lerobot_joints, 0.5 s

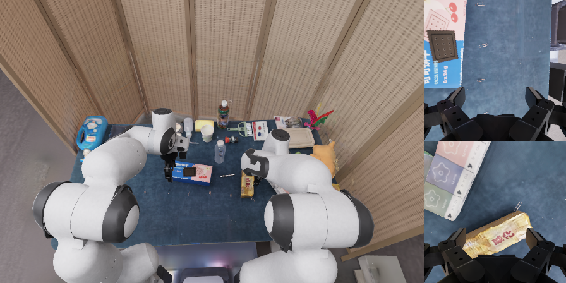R joints 8 -2 -11 -148 3 144 72, 432 -273 134, -3 4 -100, -83 56 5, 85. L joints 27 2 -38 -133 -4 118 36, 421 141 183, -29 -2 -96, -96 2 29, 85. Camera -89 -22 1199, 56 -2 -83, 0 -100 2
{"right_j1.pos": 8.1, "right_j2.pos": -2.2, "right_j3.pos": -11.5, "right_j4.pos": -148.2, "right_j5.pos": 3.3, "right_j6.pos": 144.1, "right_j7.pos": 72.5, "right_grip.pos": 100, "left_j1.pos": 26.5, "left_j2.pos": 1.5, "left_j3.pos": -38.4, "left_j4.pos": -133.2, "left_j5.pos": -4.3, "left_j6.pos": 117.7, "left_j7.pos": 36.3, "left_grip.pos": 100}

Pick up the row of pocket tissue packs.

{"right_j1.pos": 2.0, "right_j2.pos": -4.8, "right_j3.pos": -17.7, "right_j4.pos": -149.5, "right_j5.pos": 4.5, "right_j6.pos": 138.2, "right_j7.pos": 68.3, "right_grip.pos": 100, "left_j1.pos": 26.5, "left_j2.pos": -8.1, "left_j3.pos": -38.6, "left_j4.pos": -139.5, "left_j5.pos": -9.7, "left_j6.pos": 118.1, "left_j7.pos": 36.8, "left_grip.pos": 100}
